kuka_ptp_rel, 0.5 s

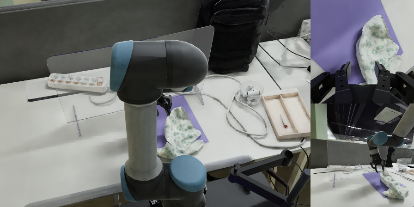R joints -192 -80 129 -132 -110 20, 405 -37 115, -18 -31 -93, -48 -80 36, 45. Camera -478 237 1140, 67 -18 -72, -27 -96 0

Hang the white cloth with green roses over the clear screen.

PTP_REL {A1 -0.01, A2 -0.08, A3 0.03, A4 0.03, A5 0.04, A6 0.01}
GRIP(44.8)
